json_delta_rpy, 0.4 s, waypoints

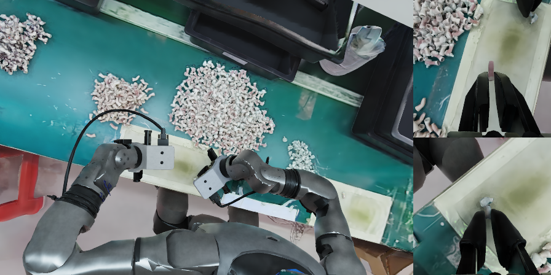R 98 83 23, -42 35 -84, 65 76 0, 7. L 129 206 68, 16 -57 -81, -97 -26 -1, 7. Camera 162 241 735, 6 -20 -98, 27 -94 20

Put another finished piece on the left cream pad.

{"right": {"position": {"x": -0.9, "y": 2.2, "z": -8.8}, "rotation": {"roll": 0.1, "pitch": -0.2, "yaw": 0.3}, "grip": 0.03}, "left": {"position": {"x": -0.1, "y": 0.3, "z": -0.2}, "rotation": {"roll": 0.0, "pitch": 0.1, "yaw": 0.0}, "grip": 0.02}}
